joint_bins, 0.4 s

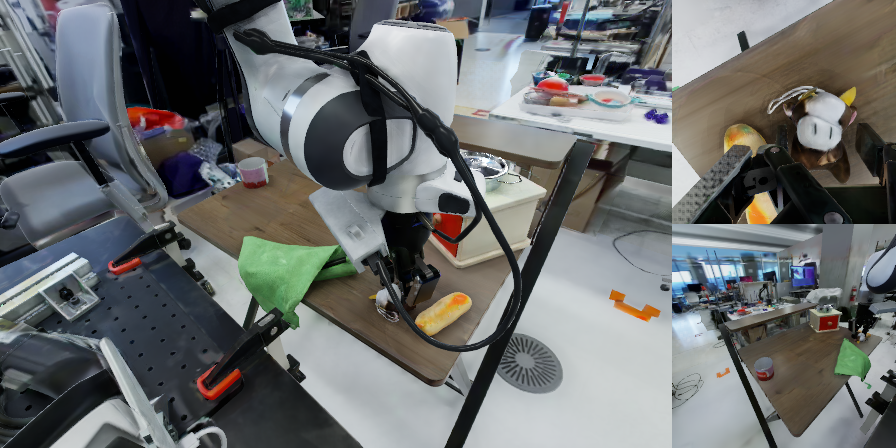R joints -16 44 2 -118 -3 162 8, 547 -140 22, 0 0 -100, 34 94 0, 54. Camera 256 -353 408, 53 61 -59, 73 -68 -6

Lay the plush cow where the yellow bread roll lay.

128 129 128 129 128 128 128 156
